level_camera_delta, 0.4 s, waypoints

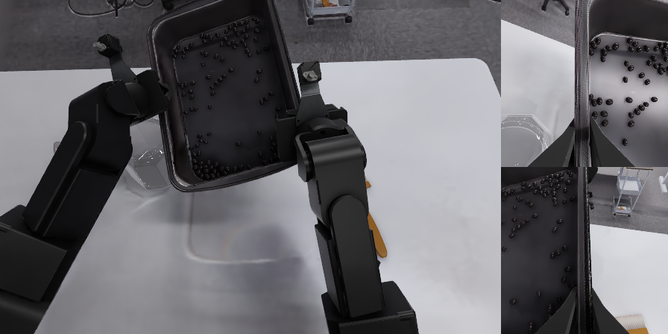R 63 481 343, -14 57 81, 98 -1 18, 12. L -175 508 421, 30 65 70, 88 -47 6, 12. Camera 720, -3 89 46, 100 3 0

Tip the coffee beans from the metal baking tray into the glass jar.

R460470540503497500488 L460470530509491497488
